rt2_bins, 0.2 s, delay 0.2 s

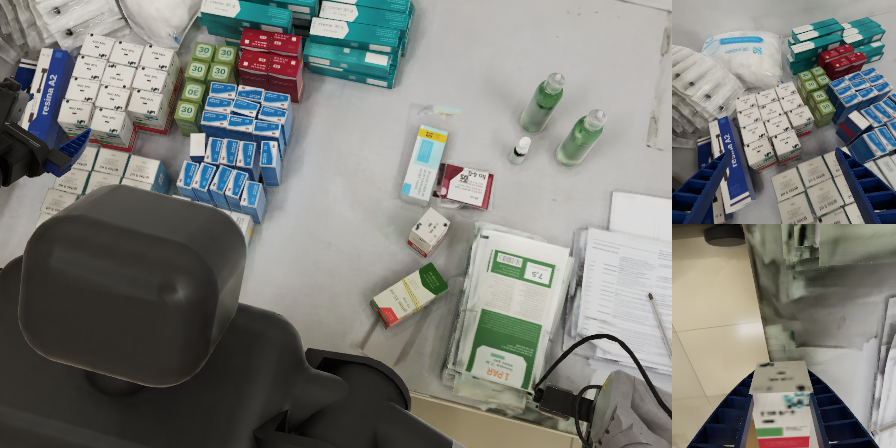R 119 -589 39, 0 -3 -100, 99 -11 1, 44. L 339 309 229, 78 -24 -58, -30 -95 -1, 102. Camera -39 -217 1338, 28 7 -96, 25 -97 0

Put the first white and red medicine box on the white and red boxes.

0 143 158 150 153 125 131 255 133 114 126 134 123 118 0
